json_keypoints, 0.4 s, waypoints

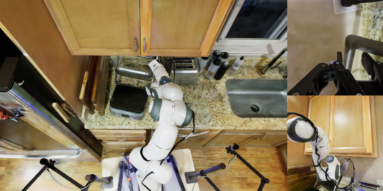R 781 -140 292, 89 5 -45, -45 17 -88, 36. Camera -130 57 1438, 46 -6 -88, -13 -99 0
{"arm": {"points": [674.3, -146.7, 345.3, 793.9, -145.1, 315.9, 768.8, -135.4, 267.2]}}

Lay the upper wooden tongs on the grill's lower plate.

{"arm": {"points": [572.2, -131.0, 412.4, 688.0, -151.9, 376.1, 661.8, -141.6, 328.7]}}
